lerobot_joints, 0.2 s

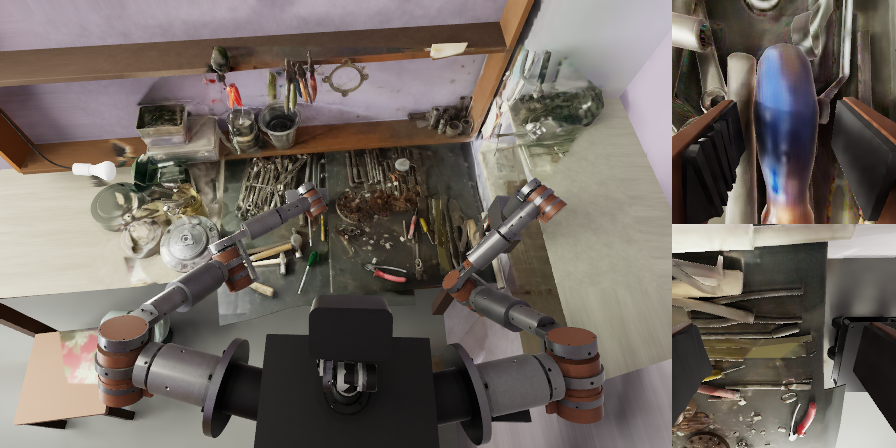R joints -52 97 137 -113 -39 131 38, 461 -447 184, 1 1 -100, -100 0 -1, 72. L joints -140 -99 144 -38 -11 65 -64, 692 142 34, 44 5 -90, 10 -99 0, 44. Camera -149 17 1300, 51 1 -86, 3 -100 0
{"right_j1.pos": -52.4, "right_j2.pos": 97.3, "right_j3.pos": 136.6, "right_j4.pos": -113.3, "right_j5.pos": -38.9, "right_j6.pos": 130.8, "right_j7.pos": 37.9, "right_grip.pos": 100, "left_j1.pos": -139.6, "left_j2.pos": -99.0, "left_j3.pos": 144.0, "left_j4.pos": -37.8, "left_j5.pos": -11.5, "left_j6.pos": 65.2, "left_j7.pos": -64.0, "left_grip.pos": 61}

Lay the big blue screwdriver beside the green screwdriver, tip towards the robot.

{"right_j1.pos": -52.5, "right_j2.pos": 97.1, "right_j3.pos": 136.7, "right_j4.pos": -113.3, "right_j5.pos": -38.9, "right_j6.pos": 130.8, "right_j7.pos": 37.7, "right_grip.pos": 100, "left_j1.pos": -139.6, "left_j2.pos": -99.1, "left_j3.pos": 143.7, "left_j4.pos": -37.3, "left_j5.pos": -11.7, "left_j6.pos": 64.6, "left_j7.pos": -63.9, "left_grip.pos": 49}
